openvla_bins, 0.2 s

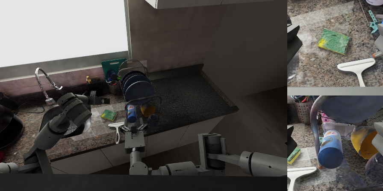R -59 144 729, -11 -49 86, 99 -8 8, 74. L -270 35 773, -1 5 100, 100 1 1, 74. Base. Camera 892, 1 -66 -75

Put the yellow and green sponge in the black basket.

128 136 136 128 128 128 255 127 136 137 128 127 128 255 128 128 128
